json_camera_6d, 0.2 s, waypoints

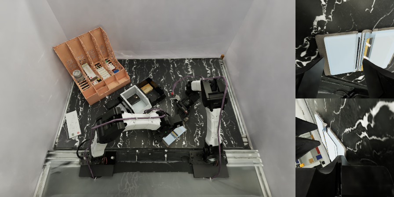R 190 133 1022, -69 69 19, 41 16 90, 0. L 102 205 958, 3 25 97, 76 -64 14, 70. Camera 962, -2 -51 -86
{"right": {"position": [0.190, 0.133, 1.022], "rotation": [-0.590, -0.701, 0.401, 0.414, 0.165, 0.895], "gripper": 0.000}, "left": {"position": [0.102, 0.205, 0.958], "rotation": [-0.655, -0.728, 0.203, 0.755, -0.639, 0.143], "gripper": 0.070}}

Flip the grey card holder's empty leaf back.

{"right": {"position": [0.190, 0.134, 1.027], "rotation": [-0.603, -0.704, 0.375, 0.413, 0.127, 0.902], "gripper": 0.000}, "left": {"position": [0.105, 0.210, 0.966], "rotation": [-0.652, -0.730, 0.206, 0.758, -0.635, 0.148], "gripper": 0.070}}
